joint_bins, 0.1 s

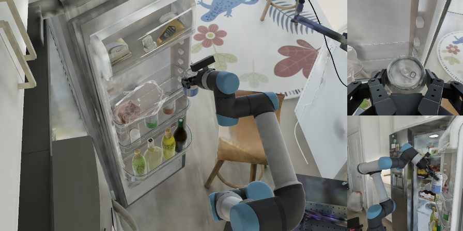R joints -208 -118 108 -126 -74 -14, 471 -28 1273, 74 -9 -67, -13 -99 -1, 63. Camera -283 703 2588, 42 -35 -84, -65 -76 0

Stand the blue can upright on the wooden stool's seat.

128 128 127 129 128 127 68
